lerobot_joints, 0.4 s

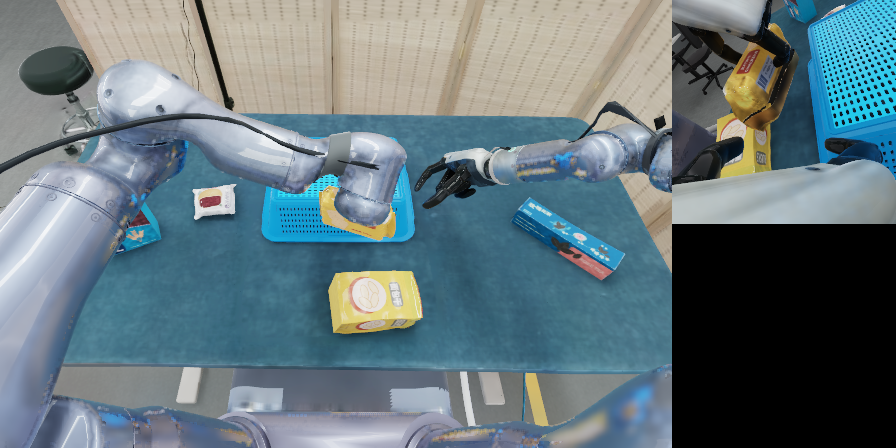R joints 50 -66 35 -79 106 17 -128, 459 -152 153, -28 84 -46, 88 4 -47, 72, tips -7 85 129, -16 144 142, -21 81 86, -34 82 69, -52 82 66. L joints -101 -92 -39 -82 135 -77 -80, 418 -15 161, -20 16 -96, 94 -25 -24, 35, tips -7 93 118, 9 124 144, 16 75 90, 28 82 72, 46 81 66. Camera -4 -2 704, 58 2 -82, 4 -100 0
{"right_j1.pos": 50.3, "right_j2.pos": -66.0, "right_j3.pos": 35.0, "right_j4.pos": -78.9, "right_j5.pos": 106.1, "right_j6.pos": 17.2, "right_j7.pos": -128.0, "right_grip.pos": 71, "right_thumb_x.pos": -7.2, "right_thumb_y.pos": 85.1, "right_thumb_z.pos": 129.3, "right_index_x.pos": -16.1, "right_index_y.pos": 144.1, "right_index_z.pos": 142.1, "right_middle_x.pos": -21.4, "right_middle_y.pos": 80.6, "right_middle_z.pos": 85.7, "right_ring_x.pos": -33.6, "right_ring_y.pos": 82.5, "right_ring_z.pos": 68.6, "right_little_x.pos": -51.8, "right_little_y.pos": 81.9, "right_little_z.pos": 66.2, "left_j1.pos": -101.1, "left_j2.pos": -92.5, "left_j3.pos": -38.9, "left_j4.pos": -82.4, "left_j5.pos": 134.5, "left_j6.pos": -76.5, "left_j7.pos": -79.6, "left_grip.pos": 34, "left_thumb_x.pos": -7.0, "left_thumb_y.pos": 93.5, "left_thumb_z.pos": 118.1, "left_index_x.pos": 8.8, "left_index_y.pos": 124.3, "left_index_z.pos": 143.6, "left_middle_x.pos": 16.0, "left_middle_y.pos": 75.2, "left_middle_z.pos": 90.1, "left_ring_x.pos": 28.1, "left_ring_y.pos": 82.4, "left_ring_z.pos": 72.1, "left_little_x.pos": 45.5, "left_little_y.pos": 80.6, "left_little_z.pos": 66.4}

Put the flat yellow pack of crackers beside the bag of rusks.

{"right_j1.pos": 39.9, "right_j2.pos": -76.8, "right_j3.pos": 47.8, "right_j4.pos": -72.6, "right_j5.pos": 105.5, "right_j6.pos": 12.3, "right_j7.pos": -149.1, "right_grip.pos": 79, "right_thumb_x.pos": -7.2, "right_thumb_y.pos": 85.1, "right_thumb_z.pos": 129.3, "right_index_x.pos": -16.1, "right_index_y.pos": 144.0, "right_index_z.pos": 142.1, "right_middle_x.pos": -21.4, "right_middle_y.pos": 80.6, "right_middle_z.pos": 85.7, "right_ring_x.pos": -33.6, "right_ring_y.pos": 82.5, "right_ring_z.pos": 68.6, "right_little_x.pos": -51.8, "right_little_y.pos": 81.9, "right_little_z.pos": 66.2, "left_j1.pos": -108.4, "left_j2.pos": -104.7, "left_j3.pos": -38.6, "left_j4.pos": -66.0, "left_j5.pos": 131.6, "left_j6.pos": -81.6, "left_j7.pos": -86.9, "left_grip.pos": 0, "left_thumb_x.pos": -6.9, "left_thumb_y.pos": 93.2, "left_thumb_z.pos": 118.5, "left_index_x.pos": 8.8, "left_index_y.pos": 124.4, "left_index_z.pos": 143.6, "left_middle_x.pos": 16.0, "left_middle_y.pos": 75.2, "left_middle_z.pos": 90.1, "left_ring_x.pos": 28.1, "left_ring_y.pos": 82.4, "left_ring_z.pos": 72.1, "left_little_x.pos": 45.5, "left_little_y.pos": 80.6, "left_little_z.pos": 66.4}
